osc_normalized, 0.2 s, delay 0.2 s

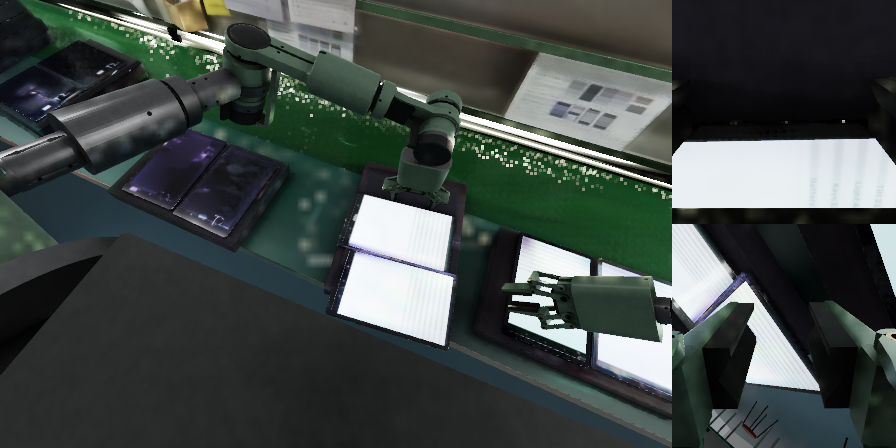R 401 -215 108, 5 70 -71, -49 -60 -63, 27. L 591 26 38, 14 -1 -99, 9 -100 2, 75. Base. Head 23 60. Camera 100 25 710, 46 20 -86, 38 -92 -1

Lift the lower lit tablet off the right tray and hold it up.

[-0.078, 0.031, 0.022, 0.128, 0.355, -0.235, 0.23, 0.000, 0.000, 0.000, 0.000, 0.000, 0.000, -1.00, 0.000, 0.000, 0.000, 0.000, 0.000]
